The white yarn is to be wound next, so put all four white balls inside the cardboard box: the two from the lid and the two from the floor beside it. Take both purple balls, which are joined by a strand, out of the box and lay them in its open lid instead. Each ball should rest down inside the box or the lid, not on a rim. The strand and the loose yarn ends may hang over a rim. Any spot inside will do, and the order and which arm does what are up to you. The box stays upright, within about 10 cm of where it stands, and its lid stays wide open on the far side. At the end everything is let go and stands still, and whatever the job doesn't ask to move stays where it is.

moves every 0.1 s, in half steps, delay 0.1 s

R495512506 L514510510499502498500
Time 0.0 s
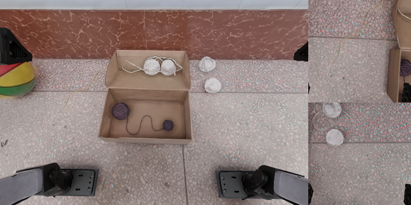C566 R592563304500589545600502496094 L417565307504589545600497498094

R490522510 L530520521499502496500
R484534516 L547536535499504491500
R478534521 L559544544497504490500
R481526521506502498500 L553540546499502491500
R481524526508504497500 L555538549499500488500
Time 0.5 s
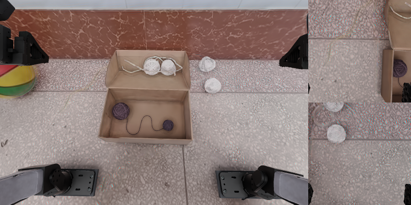C566 R589572306498591541600503498094 L425572312509590542600493493094

R480524527510504497500 L559538551501500487500
R477530529510504497500 L563540553501502484500
R477534529510504497500 L568544554501504484500
R479532532510504497500 L571542555500504483500
R477532534510506497500 L576540554500506480500
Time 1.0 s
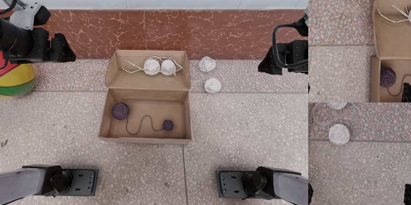C566 R584583310498592539600502499094 L436580320516590540599487491094

R478532535510506497500 L576542554499506478500
R477538536509506499500 L577542553499506478500
R478542538506506498500 L579542552499506478500
R478546541506504498500 L581542551499508478500
R478550541504504499500 L581544551498508477500
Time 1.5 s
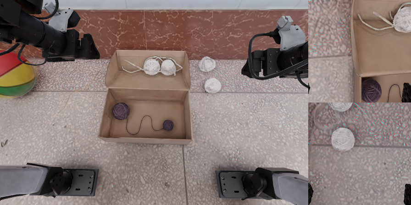C566 R579592315499591541600501499094 L449590330525589537597478488094

R476552539504504499500 L581544551498508477500
R476548539504504499500 L582544549498508477500
R475548540504504499500 L584540548498510477500
R475548540503504498500 L584538548498510477500
R477548536503504498500 L584534553501510477500
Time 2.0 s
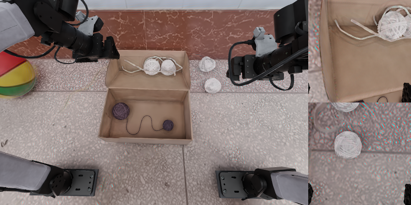C566 R573603320499592540600501499094 L462602338535588532593468485094

R477546534503504498500 L585526557503510476500
R481544531504506499500 L588516560505510477500
R481542531504506499500 L586514559505508477500
R482538530504504499500 L581514555504508478500
R484532526503504498500 L573512546503508480500
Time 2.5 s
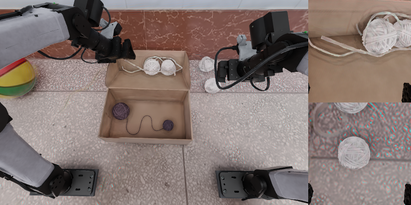C566 R569612325499592539600501499094 L474611347544585529590459482094

R490520520 L554502535503506483500
R492518516 L549498527504506485500
R494518512 L545496525503506488500
R493522510 L546498526503506488500
R493522507 L544500523502506489500
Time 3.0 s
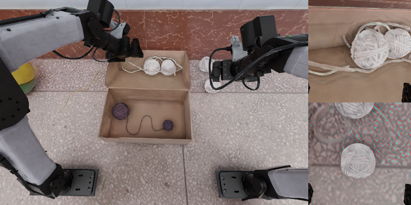C566 R567615328500591540600501499094 L480614352549583529587455480094

R493518507 L540500518502506489500
R493516507 L536498516500506490500
R495516506 L536496516502506489500
R495518506 L536498516500506490500
R496518505 L535498514500506490500
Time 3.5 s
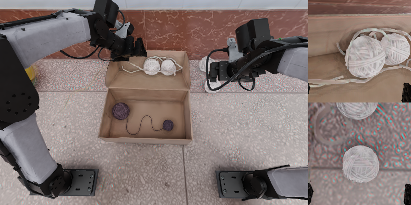C566 R566617329500591541600501499094 L483616354551582528586453480094

R496514505 L531496512501504492500
R497510502 L527494507501504492500
R498508501 L523492505503504493500
R498508501 L521492505503504493500
R500508500 L521492505501504494500
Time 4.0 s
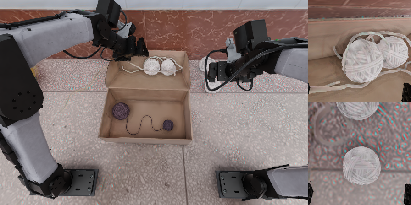C566 R566618329500591541600501498094 L485617356551581528586453480094

R500508500 L521494502501504494500
R500506500 L520494503501504494500
L513496501
L505498504
L501498504
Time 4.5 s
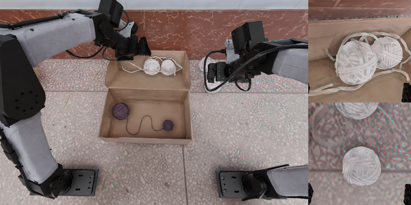C566 R566619329501591541600500497094 L487616356554580527584451478094

hold
hold
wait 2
R501522502 L506520501
R503544505 L516540501
R504570509 L530566501
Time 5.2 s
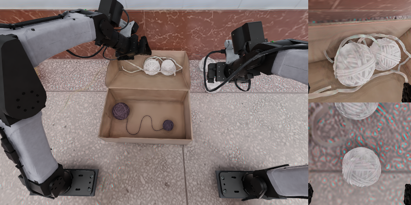C566 R566622329501592540600500497094 L488616357555579529584450477094

R503574515 L535582494
R502564523 L533586488
R502532523508498501500 L517564490496498505500
R500522524510498503500 L509550496
R501520522508498501500 L507542500501496504500
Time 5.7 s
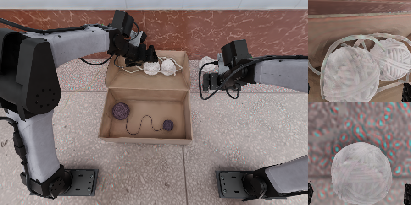C566 R566635330502592539600499497094 L496627357557578527582448476094

R501528519 L506546498499496506500
R502530513 L505552494497496507500
R503522510 L503550490496496508500
R503516510 L500544490499496508500
R503514510 L499542491499496508500
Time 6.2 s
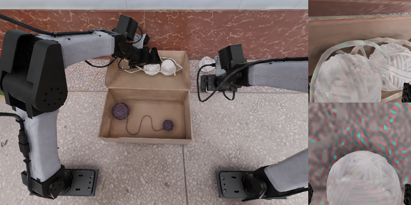C566 R566640332502592540600499497094 L499631358558577527582447476094

R503516508 L497542492499496508500
R503518508 L496544491497496510500
R503514505 L493542490497496510500
R503508505501498502495 L492534489497496510495
R504502502501498502495 L490528490497496510495
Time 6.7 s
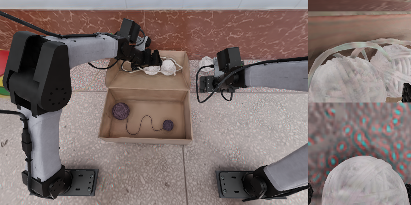C566 R566643332502591540600499497092 L500634358557577527582447476092

R504502502501498502491 L489526491497496510491
R504502502500498503491 L489526491497498510491
R504500502498498501491 L487526489497498510491
R503500500498498501491 L490524490497498507491
R500500500498498501491 L493520490496498505491
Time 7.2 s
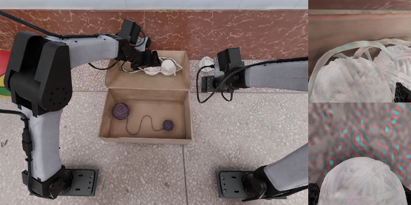C566 R566643333502591541600499497077 L499636357555579528583449477076

R498500501498498501491 L495512493498500504491
R498500501500498500491 L499502498500500500491
R498500501500498500491 L500500500500500500491
R498498501501500502491 L500500500500500500491
R498498501501500502491 L500498500500500500491
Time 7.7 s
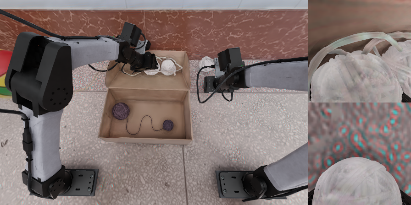C566 R567643333502591540600499498061 L499637356554580527584450478063

R498498501501500502491 L500498500500500500491
R498498501501500502491 L500498500500500500495
R498498501500500500495 L500498500500500500495
R498498501500500500495 L500498500500500500495
R500498503500500500495 L500498500500500500506
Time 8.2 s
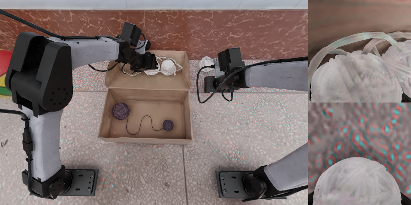C566 R566644333501591540600499498059 L499637356554580527584450478063

R501498502500500500506
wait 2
L497478500
L495456496
L489418488497500502500
L483380480493498505500
L475346461493498507500
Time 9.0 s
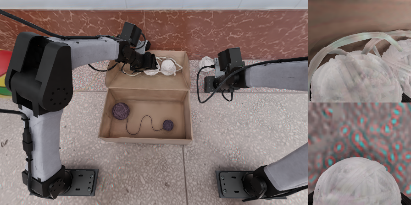C566 R566644333501591540600499498059 L498636355552582524585451480063

L479360468
L479354456496498505500
L475374434493496507500
L470384406490496510500
L467400393490496510500
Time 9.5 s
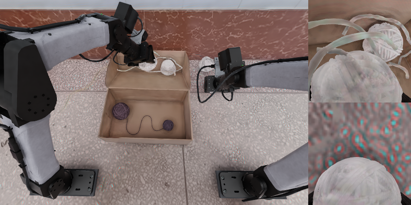C566 R566643333501591541600499498059 L494617347548585521588455483063

L465424390490496510500
L464450395488494511500
L471470425489494508500
L472476427490494507500
L471476422493494507500
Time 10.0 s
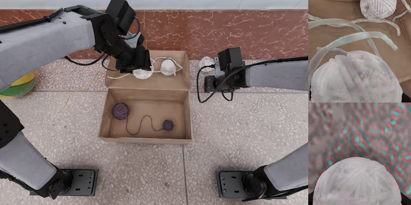C566 R566643333501591540600499498059 L491610330543589515590459487063

L468476405491494509500
L479466429496496505500
L480472431496496505500
L476484426495494506500
L471496408491494509500
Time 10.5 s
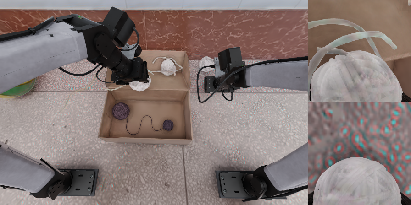C566 R566643333501591540600499498059 L488611316538592510592463490063

L478488432493494505500
L482492437496494505500
L481502435496492505500
L481514418493494507500
L488500445498494504500
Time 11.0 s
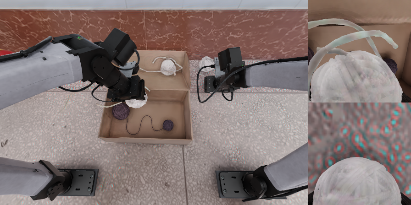C566 R566643333501591540600499498059 L485616299531595503595469493063

L495506459501492502500
L498520460501492502500
L497536448500492503500
L505544455498492501500
L510542473500492500500
